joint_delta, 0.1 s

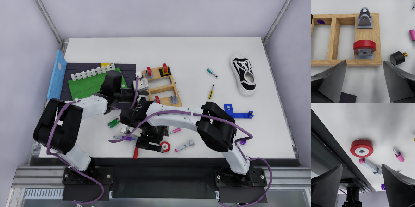R joints 68 121 95 -72 1 -7, 129 3 57, -4 -14 -99, 97 -25 -1, 71. L joints -21 93 42 18 50 27, 312 66 94, 23 -90 -38, -97 -25 -1, 66. Camera -181 12 955, 48 2 -88, 1 -100 -2

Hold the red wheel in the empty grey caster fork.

R502501496503501501501 L501502498500500501499
